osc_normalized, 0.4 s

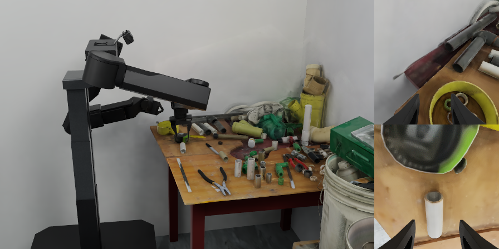R 328 108 55, 8 -11 -99, 99 -11 10, 47. L 241 351 110, 63 65 -41, 72 -69 0, 34. Camera 84 -1758 797, 13 93 -34, 99 -14 0

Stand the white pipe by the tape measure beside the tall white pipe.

[0.001, -0.027, -0.133, 0.010, -0.005, 0.009, 0.04, 0.000, 0.000, 0.000, 0.000, 0.000, 0.000, 0.34]
